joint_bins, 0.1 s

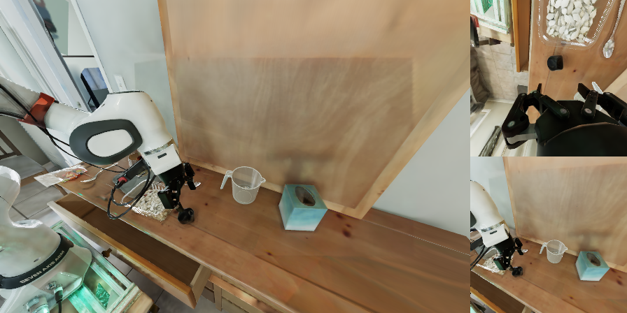R joints -29 -25 -13 -157 -26 142 53, 308 -296 126, 7 -27 -96, 96 28 0, 88. Camera 77 -567 536, 75 34 -57, 45 -89 5

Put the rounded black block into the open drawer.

127 131 127 124 126 136 126 254
